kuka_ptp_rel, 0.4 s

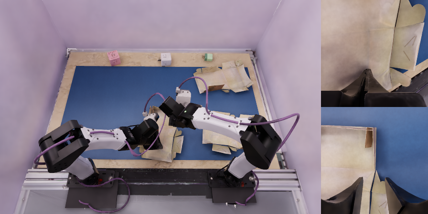R joints 52 90 59 -36 29 52, 249 -77 83, 58 -3 -82, -10 -99 -3, 33. L joints -58 87 34 1 1 -57, 148 3 21, 30 -52 -80, -13 -85 51, 0. Camera -163 6 959, 48 0 -88, 0 -100 0

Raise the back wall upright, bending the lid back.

R: PTP_REL {A1 -0.13, A2 -0.26, A3 -0.34, A4 0.48, A5 -0.12, A6 -0.49}
R: GRIP(33.1)
